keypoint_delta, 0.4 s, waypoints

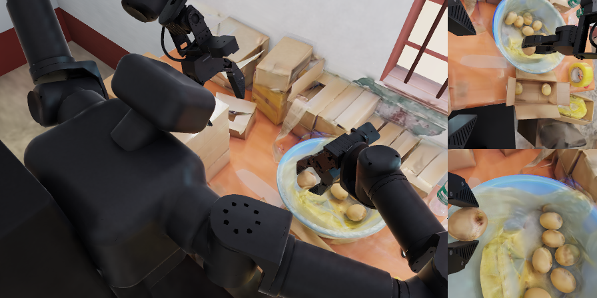R 232 858 564, -15 93 33, 54 35 -76, 50. L 9 665 621, 39 88 -27, -69 8 -72, 108. Camera 1011, 0 79 62, 100 0 0

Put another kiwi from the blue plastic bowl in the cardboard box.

R430503371479495489478496507 L500500500500500500499501500
